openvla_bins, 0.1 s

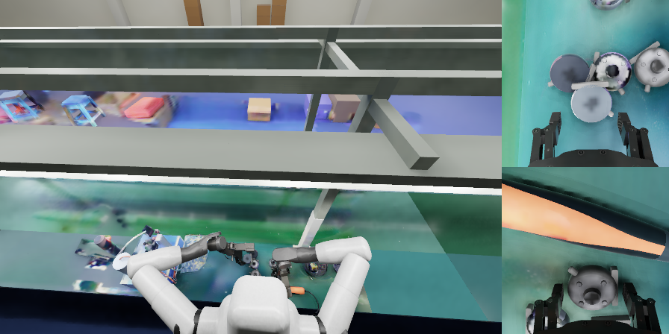R 165 606 1061, 6 71 70, -98 17 -9, 65. L -38 516 1089, 49 55 68, -2 78 -62, 62. Camera 1203, -1 -69 -72

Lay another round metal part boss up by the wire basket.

128 128 128 128 128 128 230 129 129 129 128 128 128 221
